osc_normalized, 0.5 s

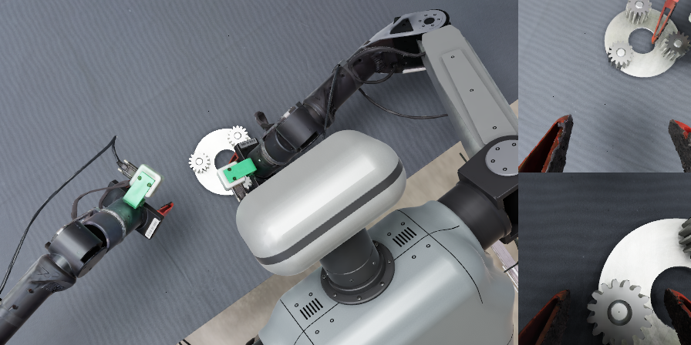R 279 15 33, 7 55 -83, 99 -16 -2, 62. L 339 168 151, 17 -54 -82, -96 -29 0, 70. Camera 108 102 1301, 13 -10 -99, -60 -80 0

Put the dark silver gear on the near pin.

[-0.060, -0.345, 0.571, 0.014, 0.000, 0.009, -0.40, 0.000, 0.000, 0.000, 0.000, 0.000, 0.000, -0.42]
